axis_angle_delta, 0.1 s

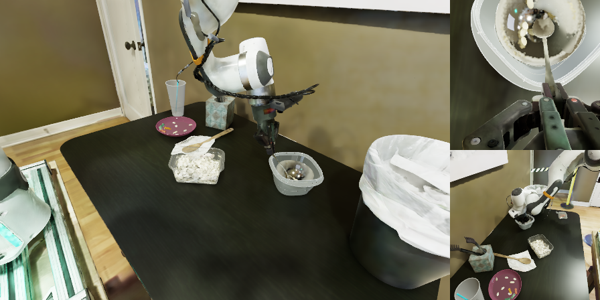R 674 -139 107, 6 -34 -94, -98 -20 1, 10. Camera 137 -496 519, 56 61 -56, 76 -65 5

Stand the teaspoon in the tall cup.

position: 0.1 0.1 0.3; rotation: 0.37 -0.93 -0.03 0.3; gripper: 0.0
